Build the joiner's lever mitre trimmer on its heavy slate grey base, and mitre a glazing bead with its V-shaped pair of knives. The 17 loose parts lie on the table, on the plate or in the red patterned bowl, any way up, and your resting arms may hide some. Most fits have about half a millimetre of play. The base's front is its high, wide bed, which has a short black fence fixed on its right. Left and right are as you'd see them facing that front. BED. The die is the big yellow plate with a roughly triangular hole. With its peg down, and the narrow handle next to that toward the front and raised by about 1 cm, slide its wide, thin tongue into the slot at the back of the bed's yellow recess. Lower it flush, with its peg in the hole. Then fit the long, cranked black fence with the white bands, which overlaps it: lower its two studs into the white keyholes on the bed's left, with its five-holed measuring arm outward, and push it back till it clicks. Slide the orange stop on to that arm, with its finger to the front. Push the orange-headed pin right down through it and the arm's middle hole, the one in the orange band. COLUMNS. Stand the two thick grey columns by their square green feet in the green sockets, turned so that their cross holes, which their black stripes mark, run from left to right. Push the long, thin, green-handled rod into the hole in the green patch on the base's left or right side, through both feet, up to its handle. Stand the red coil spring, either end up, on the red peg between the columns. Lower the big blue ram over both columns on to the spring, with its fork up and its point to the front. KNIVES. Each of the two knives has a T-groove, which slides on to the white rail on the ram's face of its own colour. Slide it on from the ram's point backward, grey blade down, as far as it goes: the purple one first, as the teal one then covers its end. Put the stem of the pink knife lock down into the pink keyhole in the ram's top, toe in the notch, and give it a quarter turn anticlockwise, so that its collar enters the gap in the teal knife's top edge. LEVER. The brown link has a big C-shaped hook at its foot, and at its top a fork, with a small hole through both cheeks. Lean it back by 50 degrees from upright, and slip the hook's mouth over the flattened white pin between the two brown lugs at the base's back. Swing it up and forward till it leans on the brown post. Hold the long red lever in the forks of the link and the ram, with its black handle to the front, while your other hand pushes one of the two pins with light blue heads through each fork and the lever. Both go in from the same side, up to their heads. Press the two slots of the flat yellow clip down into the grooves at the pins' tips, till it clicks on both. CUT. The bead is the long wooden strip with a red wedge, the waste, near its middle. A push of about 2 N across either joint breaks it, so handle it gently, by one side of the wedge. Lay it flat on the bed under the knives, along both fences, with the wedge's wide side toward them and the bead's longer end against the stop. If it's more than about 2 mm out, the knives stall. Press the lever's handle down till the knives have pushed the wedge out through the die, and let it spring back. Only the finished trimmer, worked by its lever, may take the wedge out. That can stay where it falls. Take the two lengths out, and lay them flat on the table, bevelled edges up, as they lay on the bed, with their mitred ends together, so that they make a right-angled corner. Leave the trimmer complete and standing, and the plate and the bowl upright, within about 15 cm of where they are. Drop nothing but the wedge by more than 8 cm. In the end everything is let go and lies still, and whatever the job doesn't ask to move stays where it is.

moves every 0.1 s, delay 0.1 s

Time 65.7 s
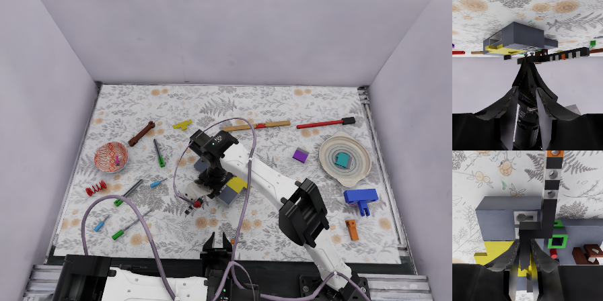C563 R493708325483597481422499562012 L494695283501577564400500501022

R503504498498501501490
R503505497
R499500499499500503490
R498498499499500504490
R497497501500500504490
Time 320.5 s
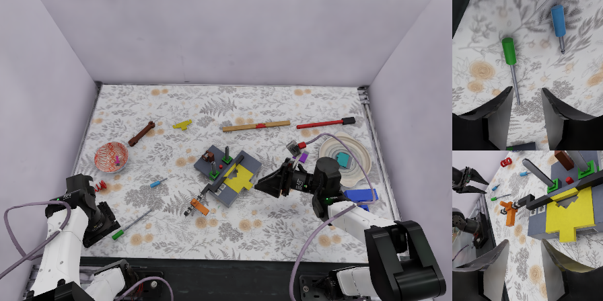C563 R523692323408518535536571561038 L411711296482598496440492579035

L503508479490499500500
L503508479490500499500
L503508481491500499500
L503505486493501499500
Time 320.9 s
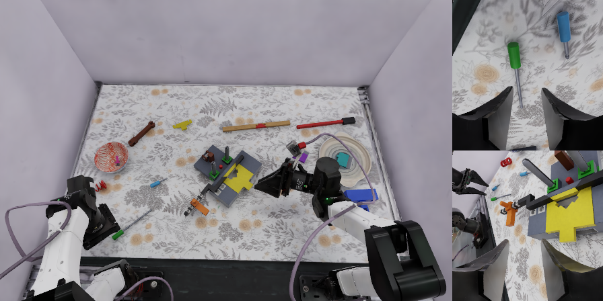C563 R523692323408518535536571561038 L411712294482598492439495579035

L501503492496501500500
L501501497
hold
hold
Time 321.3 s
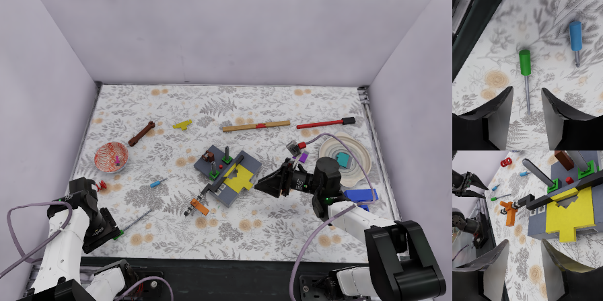C563 R523692323408518535536571561038 L411713291482597487439499579035

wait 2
L499501500499504498500
L498502499498507497500
L498502498497512496500
L497501499497516495500
L498500500498519494500
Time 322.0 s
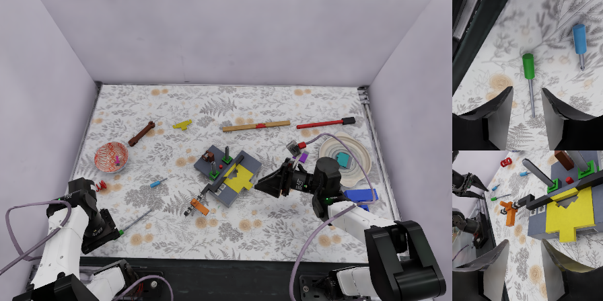C563 R523692323408518535536571561038 L411714289483597484443503582035

L498500502499520493500
L498498504500520493500
L498497506501520493500
L498496508502520492500
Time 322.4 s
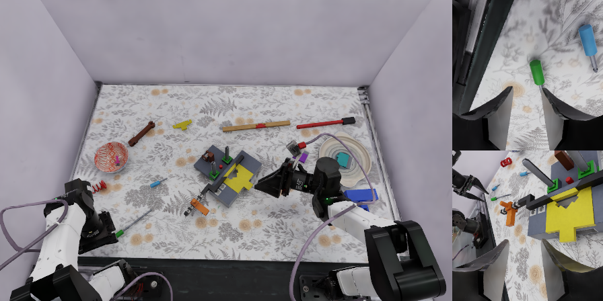C563 R523692323408518535536571561038 L411715286486597480457512590035

L498495510504520492500
L498494511504520492500
L498494510505520492500
L498494510505519492500
